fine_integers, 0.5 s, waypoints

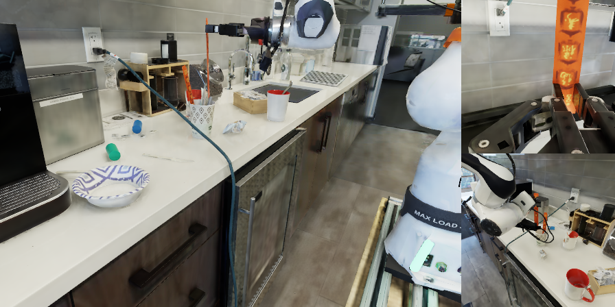R 624 -106 335, 88 47 -1, -47 88 -3, 17. Camera 84 636 343, 48 -79 -39, -84 -54 5
62381,-10559,33502,-4041,15372,3579,1732

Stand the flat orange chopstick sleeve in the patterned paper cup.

61179,-11656,33683,-4106,14721,3732,13
